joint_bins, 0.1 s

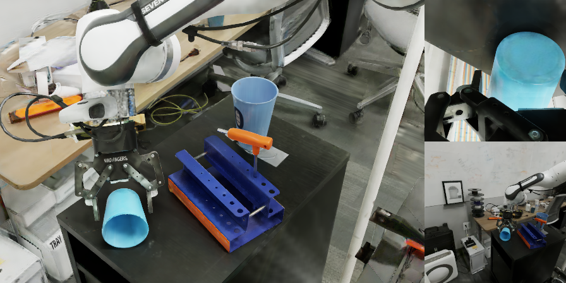R joints -25 65 41 -83 -11 112 -126, 580 168 31, -44 40 -80, -67 -74 0, 88. Camera 87 566 735, 46 -60 -65, -80 -60 0

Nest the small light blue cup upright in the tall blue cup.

128 127 128 129 128 127 128 254
